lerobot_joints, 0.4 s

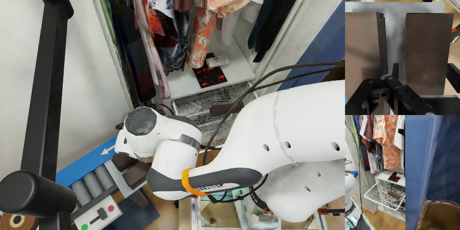R joints 60 -16 21 -154 6 140 -51, 394 -65 187, 1 0 -100, -61 80 0, 68. Camera 322 146 968, 1 -45 -89, -100 -2 0
{"j1.pos": 60.3, "j2.pos": -15.5, "j3.pos": 21.3, "j4.pos": -154.5, "j5.pos": 5.7, "j6.pos": 140.2, "j7.pos": -50.6, "grip.pos": 77}

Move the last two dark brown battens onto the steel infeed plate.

{"j1.pos": 60.7, "j2.pos": -17.9, "j3.pos": 20.7, "j4.pos": -153.4, "j5.pos": 6.6, "j6.pos": 136.8, "j7.pos": -51.4, "grip.pos": 76}
